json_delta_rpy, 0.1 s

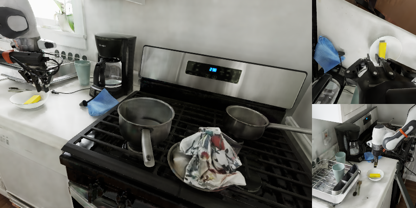R 496 180 86, 6 -1 -100, -50 86 -4, 28. Camera 134 -545 408, 80 38 -46, 47 -87 11

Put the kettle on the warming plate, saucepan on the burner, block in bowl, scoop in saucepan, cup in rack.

{"arm": {"position": {"x": 6.2, "y": -6.8, "z": 0.0}, "rotation": {"roll": 0.0, "pitch": -0.3, "yaw": -0.2}}}
